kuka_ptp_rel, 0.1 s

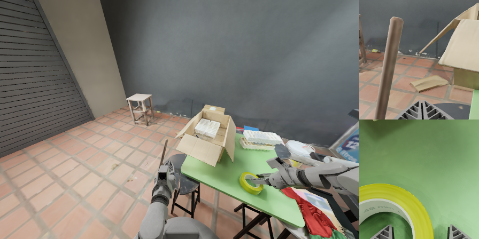R joints -104 -68 38 -109 47 -42 28, 403 -450 32, 46 23 -86, 44 -90 0, 54. L joints 96 0 23 -133 12 17 13, 448 83 119, 95 -6 -31, -6 -100 0, 0. Base. Camera 43 23 664, 86 0 -51, 0 -100 0

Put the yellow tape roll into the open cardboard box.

R: GRIP(52.5)
